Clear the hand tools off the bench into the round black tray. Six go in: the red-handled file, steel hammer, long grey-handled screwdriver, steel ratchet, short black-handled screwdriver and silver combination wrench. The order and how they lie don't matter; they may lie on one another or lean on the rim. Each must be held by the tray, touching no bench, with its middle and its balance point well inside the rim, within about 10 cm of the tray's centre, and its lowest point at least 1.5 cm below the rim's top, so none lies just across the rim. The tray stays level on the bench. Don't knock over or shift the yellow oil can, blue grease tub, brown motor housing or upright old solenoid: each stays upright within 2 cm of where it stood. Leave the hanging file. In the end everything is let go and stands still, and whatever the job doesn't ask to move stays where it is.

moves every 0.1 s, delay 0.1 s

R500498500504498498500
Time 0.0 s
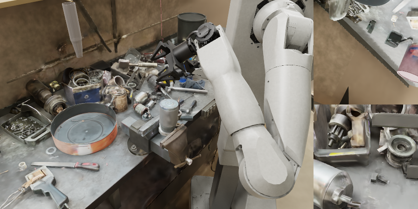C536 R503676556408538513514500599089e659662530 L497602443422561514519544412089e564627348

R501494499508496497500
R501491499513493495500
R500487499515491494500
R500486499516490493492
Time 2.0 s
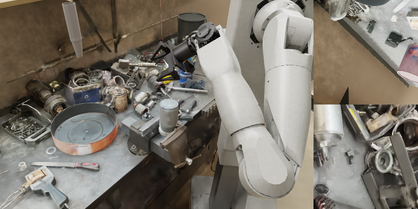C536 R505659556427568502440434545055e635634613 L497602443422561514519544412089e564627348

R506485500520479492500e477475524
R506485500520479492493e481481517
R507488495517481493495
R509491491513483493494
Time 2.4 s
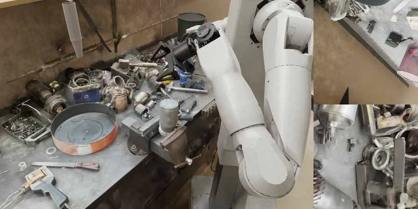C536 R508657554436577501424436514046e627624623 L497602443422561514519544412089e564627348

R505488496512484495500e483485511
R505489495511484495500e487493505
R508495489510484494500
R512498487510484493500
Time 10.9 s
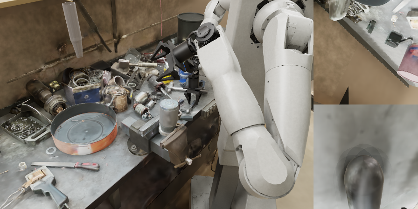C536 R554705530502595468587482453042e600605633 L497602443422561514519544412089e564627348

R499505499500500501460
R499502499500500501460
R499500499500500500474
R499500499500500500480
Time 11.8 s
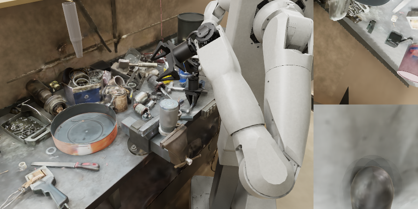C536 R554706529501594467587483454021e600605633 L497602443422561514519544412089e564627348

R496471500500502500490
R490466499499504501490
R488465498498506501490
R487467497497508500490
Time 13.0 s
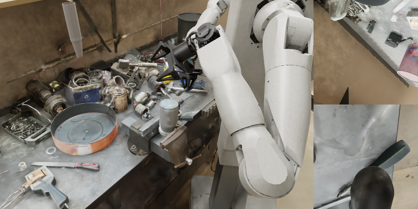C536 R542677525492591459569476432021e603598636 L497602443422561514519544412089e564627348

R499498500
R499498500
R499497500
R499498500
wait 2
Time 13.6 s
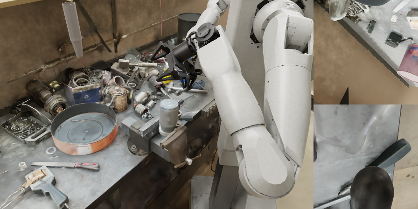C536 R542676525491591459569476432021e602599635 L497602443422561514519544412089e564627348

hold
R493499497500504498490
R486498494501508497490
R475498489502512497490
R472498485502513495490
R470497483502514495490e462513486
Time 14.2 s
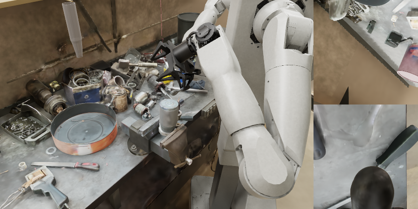C536 R534676523491593464555474421021e595602633 L497602443422561514519544412089e564627348

R469497483502514496490e460508486
R464495484503516497490e460508484
R461493483503516498490
R465495483502515497490
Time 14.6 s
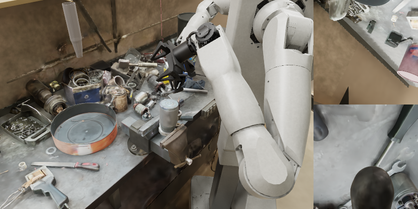C536 R522675518490595470534475409021e582606628 L497602443422561514519544412089e564627348

R469497484502515497490
R469497484502515498490
R468497484502516498490
R468497484502516497490
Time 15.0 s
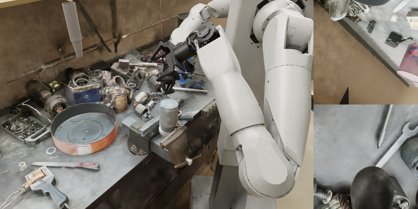C536 R510674513489596476511477403021e570611620 L497602443422561514519544412089e564627348

R468497484502516498490
R467497484502516498490
R468498484502516498490
R469498483502516499490
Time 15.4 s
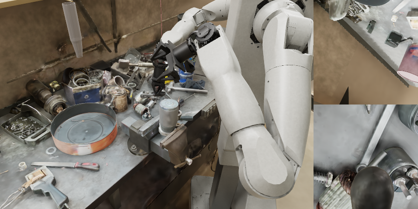C536 R498674509488598482487481403021e559615612 L497602443422561514519544412089e564627348

R469498484502516499490
R469498484502516499490
R468498484502516499490
R469498484501516499490
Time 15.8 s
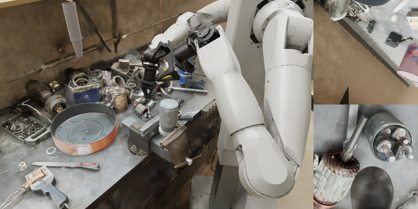C536 R486674504486598489464485408021e550618602 L497602443422561514519544412089e564627348

R469498484501516500490
R469499485502516500490
R469499485502516500490
R469498484502516500490
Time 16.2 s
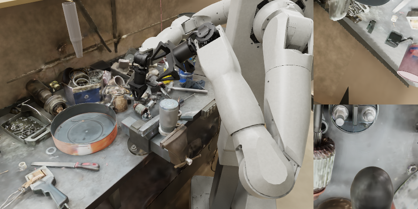C536 R474674499486599495443487419021e543620592 L497602443422561514519544412089e564627348

R468497484502517501490
R468497484502517502490
R469498484501516502490
R469498485501516501490e479491472
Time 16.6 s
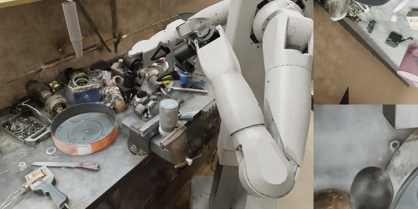C536 R461674494484599501425488435021e535620580 L497602443422561514519544412089e564627348

R469498485502516501490e478488471
R466495486502516503490
R467494484502517503490
R469498484502517503490
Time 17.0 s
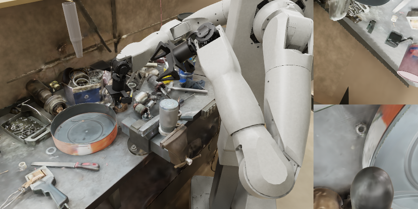C536 R449674490483598508412488455021e528618569 L497602443422561514519544412089e564627348

R471498483501516503490
R470498483501516503490e485489465
R468498485501516503490e485487463
R467497485502516504490
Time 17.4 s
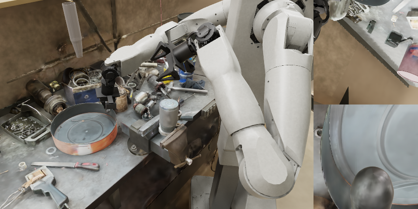C536 R437675486483598514404487476021e523616555 L497602443422561514519544412089e564627348

R470500484501515505490
R482501487501509503490
R487506491501507502490
R487508493501508502490
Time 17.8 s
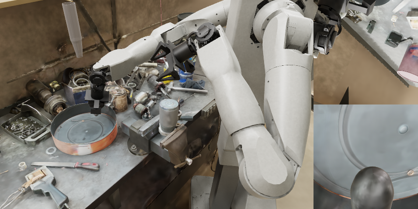C536 R429675481481597518402483491021e519613543 L497602443422561514519544412089e564627348

R485509496501508502490
R490509494500506501490
R494509494500504501490
R498509495
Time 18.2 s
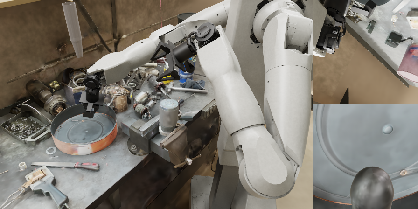C536 R423678480480596521402480500021e519613535 L497602443422561514519544412089e564627348

R500510498
R499510499
R498509499500502500490
R499509498
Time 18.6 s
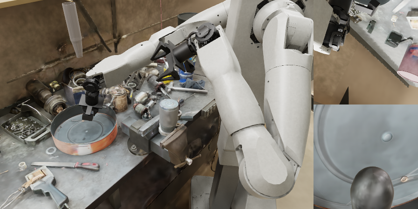C536 R422681480481596522402480502021e520614532 L497602443422561514519544412089e564627348

R501506497
R501503498e504506497
Re503506498
R502503499
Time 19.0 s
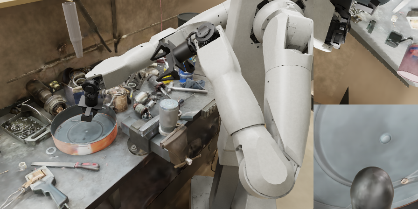C536 R421682480480596521402479503021e520615530 L497602443422561514519544412089e564627348

R503503498
R502503499
R501501499
hold
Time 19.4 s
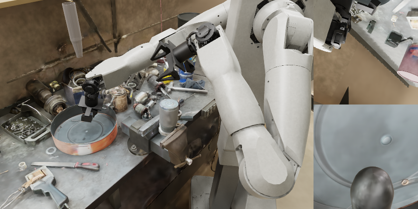C536 R422682479481596521402480503021e520616530 L497602443422561514519544412089e564627348

hold
hold
hold
R499508501500498501490
R499516502500496501490
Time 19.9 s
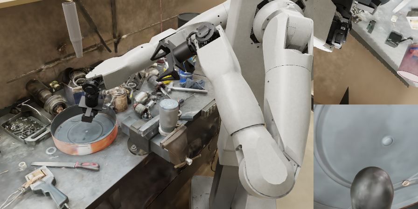C536 R422683479480596521402479501021e521617529 L497602443422561514519544412089e564627348

R499527502500496500490
R500532503500497499490
R501521500
R502517497
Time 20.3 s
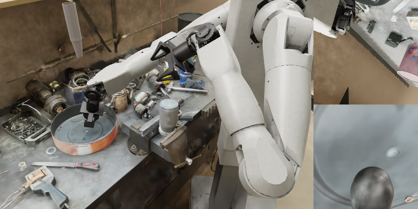C536 R422694482480596521402480497021e523619526 L497602443422561514519544412089e564627348

R499515496
R499514496
R502513497
R502509498
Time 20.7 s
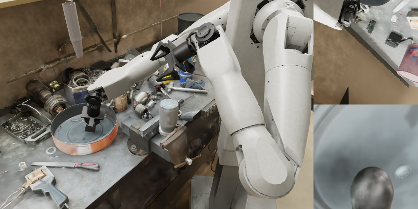C536 R422699481479595521402479496021e524621523 L497602443422561514519544412089e564627348

R500507499
R499507499
R499506498
R500507497
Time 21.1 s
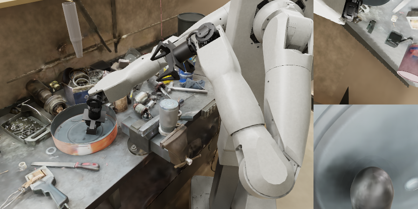C536 R422702481479595521402479497021e525621520 L497602443422561514519544412089e564627348

R500507498
R501507497
R500504499
hold
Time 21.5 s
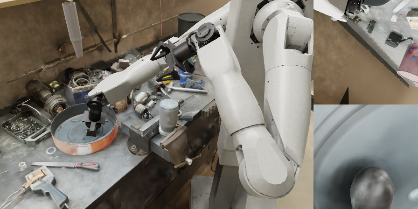C536 R422704481479595521402479496021e525621518 L497602443422561514519544412089e564627348

hold
hold
R500500499499499500515
R500500499499499500515
R500500500500500500513
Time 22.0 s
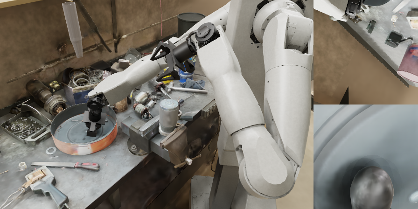C536 R422704480479596520402479496032e525621518 L497602443422561514519544412089e564627348

hold
hold
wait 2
R502492498
R504484497
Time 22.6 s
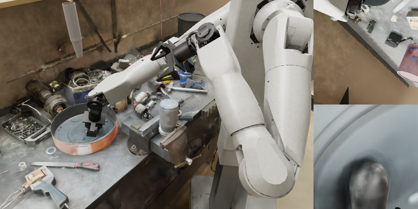C536 R422703479479596520402480496034e525621520 L497602443422561514519544412089e564627348

R504474497
R502467500
R498461502
R497460503
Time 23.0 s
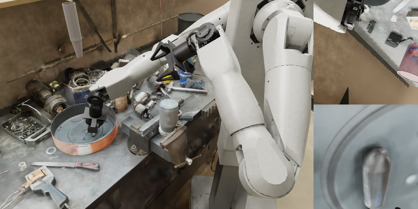C536 R425692477480596519402481496034e523620527 L497602443422561514519544412089e564627348

R499461504501499501500
R502463505501498501500
R512470508501495499500
R521476510501491498500
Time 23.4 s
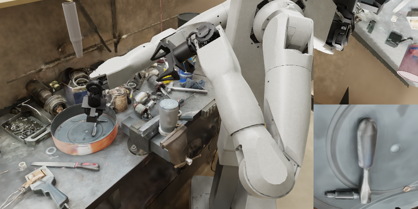C536 R427678476480596519402481491034e521616537 L497602443422561514519544412089e564627348

R528486514501489497500
R530493515501488497500
R532499515502488496500
R534501513501488496500
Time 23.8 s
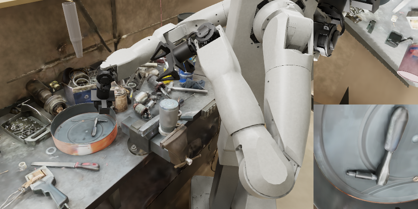C536 R439673480481597517404485476034e522616551 L497602443422561514519544412089e564627348

R535502511501487496500
R536503511501487495500
R536503512501487495500e504493531
R536502512501488495500e503489531
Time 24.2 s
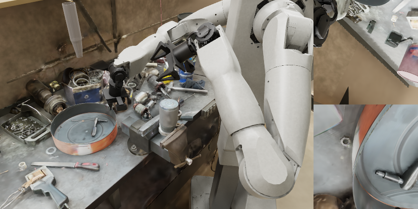C536 R454674483485598514410492458034e525616563 L497602443422561514519544412089e564627348

R532499513501488497500
R528494512500488498500
R532498511500487497500
R535501511500487496500e504486526
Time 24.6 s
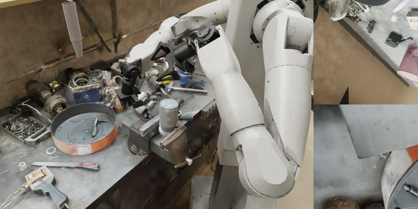C536 R467673486486598512419495442034e527613574 L497602443422561514519544412089e564627348

R536502511500487496500e503485526
R530497513501487497500
R527494511499488498500
R532498510499487497500
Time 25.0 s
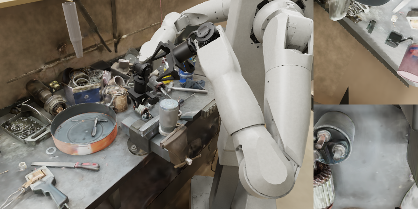C536 R481673489489599509431499428034e530610583 L497602443422561514519544412089e564627348

R536502511500487497500
R535503511500487497500
R534502510499487497500
R534502510499487497500
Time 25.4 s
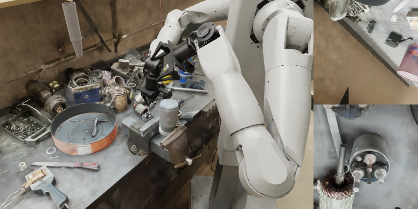C536 R495674492492599507446501416034e535609590 L497602443422561514519544412089e564627348

R536504510500487497500
R536504510499487497500
R535504509499487497500
R534504511499487497500e519509517
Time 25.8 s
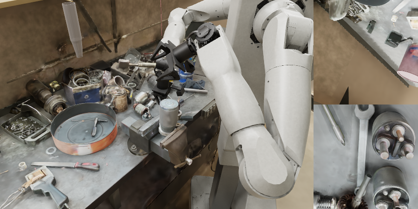C536 R510675495495600504463502407034e540610597 L497602443422561514519544412089e564627348

R534506510499487498500e522513516
R537510510499488497500
R536516510499488497500
R531518509499489498500
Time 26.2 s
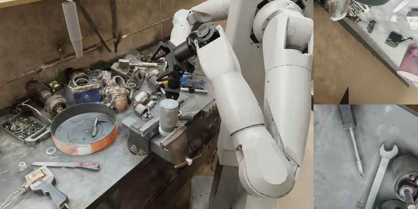C536 R523678498497600502481501402034e547613602 L497602443422561514519544412089e564627348

R526523508499491498500e526522509
R521526506499493498500e529528506
R517522504499495498500e525526504
R516523504500497497500
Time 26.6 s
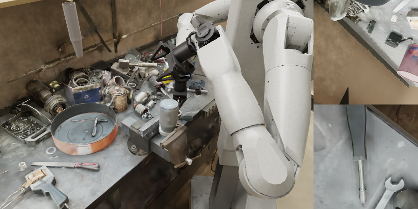C536 R532687500499600500492500400034e554619605 L497602443422561514519544412089e564627348

R508520502
R502516501
R503514501500498500500e516517498
R505511501e518519498
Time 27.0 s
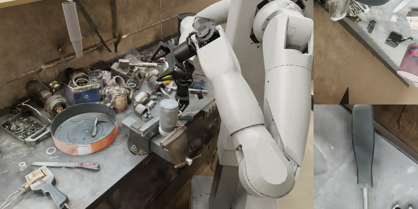C536 R532692500499600500494499400034e559623605 L497602443422561514519544412089e564627348

R507512501
R506512502
R501509501
R500508501
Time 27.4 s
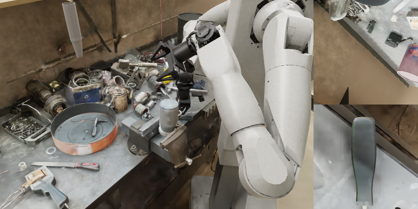C536 R534696501500600500494500400034e563628604 L497602443422561514519544412089e564627348

R500508501e510510498
R502508500e511512498
R505507500
R504504501
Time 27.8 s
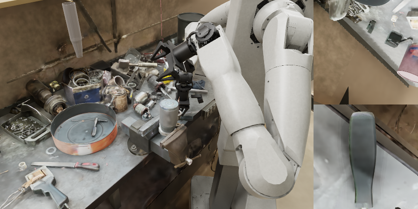C536 R534698500500600499494499400034e565630604 L497602443422561514519544412089e564627348

hold
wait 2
R499508502
R498516504500502500500
R500519503
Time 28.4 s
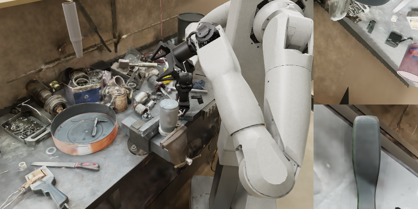C536 R533701501499600500494500400034e566631604 L497602443422561514519544412089e564627348

R503519501
R504516500e512512496
R502512500e512512496
R505508498500500499466
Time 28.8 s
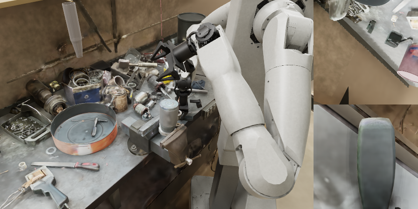C536 R532707502499600500492500400034e568633603 L497602443422561514519544412089e564627348

R504504498500500499466
R501500498500500500481
R500500497499500500483
R500500498499500500483
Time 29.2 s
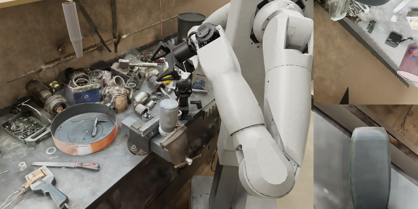C536 R533708503500600501493501400018e570635603 L497602443422561514519544412089e564627348

R500500498499500500483
R500494498
R500489499
R500480500
